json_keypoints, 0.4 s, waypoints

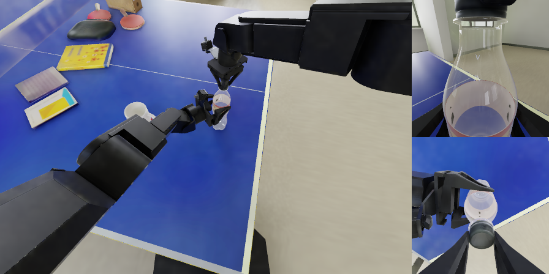R 665 -33 242, 0 1 -100, 65 -76 -1, 30. L 674 -36 142, 51 -86 0, -86 -51 -1, 60. Base. Camera 219 23 668, 50 1 -86, 1 -100 -1
{"right": {"points": [665.1, -33.8, 361.7, 648.8, -14.0, 241.9, 681.4, -51.6, 241.5]}, "left": {"points": [612.3, 67.2, 141.9, 639.3, -56.3, 141.8, 708.1, -15.4, 142.5]}, "base": [0.0, 0.0, 0.000]}

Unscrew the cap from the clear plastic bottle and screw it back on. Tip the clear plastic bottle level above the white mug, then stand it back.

{"right": {"points": [665.7, -37.5, 358.5, 663.1, -25.7, 238.7, 667.3, -45.3, 238.3]}, "left": {"points": [610.0, 67.4, 141.1, 653.5, -46.1, 140.2, 687.1, -26.6, 140.4]}}
